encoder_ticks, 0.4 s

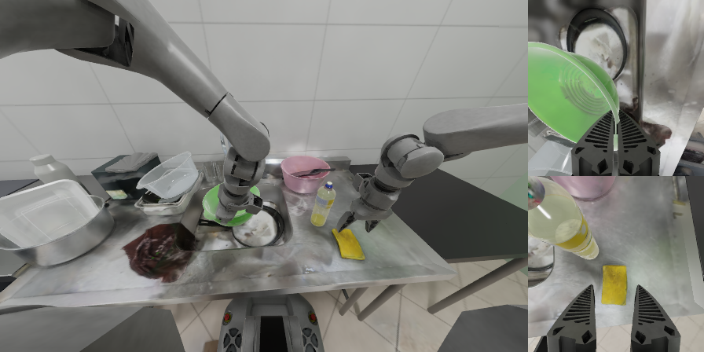R joints 85 -67 -172 -131 152 -30 -53, 241 -303 251, 17 -6 -98, -3 -100 5, 94. L joints -59 12 134 -124 -112 65 18, 278 188 255, 29 36 -89, -96 7 -28, 5. Base. Camera -110 25 718, 84 0 -55, 0 -100 -1
3018,1285,86,554,3778,1702,1449,94,1375,2179,3575,635,774,2788,2250,5,0,0,2048

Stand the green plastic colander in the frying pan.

3018,1285,86,554,3778,1702,1449,95,1383,2135,3593,643,951,2746,2136,0,0,0,2048
